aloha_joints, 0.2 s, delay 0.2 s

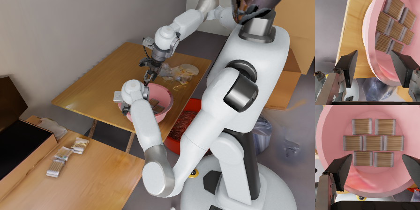R joints 25 48 -65 116 154 -8 81, 449 -107 212, 31 -3 -95, -11 -99 0, 74. L joints 35 -52 8 -113 -141 26 -76, 419 48 139, 20 -48 -85, 27 -81 52, 50. Camera -51 834 970, 33 -69 -65, -90 -43 0
[0.614, -0.906, 0.134, -1.977, -2.454, 0.458, -1.330, 0.51, 0.436, 0.842, -1.128, 2.017, 2.685, -0.143, 1.414, 0.75]

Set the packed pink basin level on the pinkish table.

[0.569, -0.890, 0.210, -1.938, -2.473, 0.413, -1.284, 0.51, 0.472, 0.842, -1.168, 2.021, 2.700, -0.133, 1.393, 0.74]
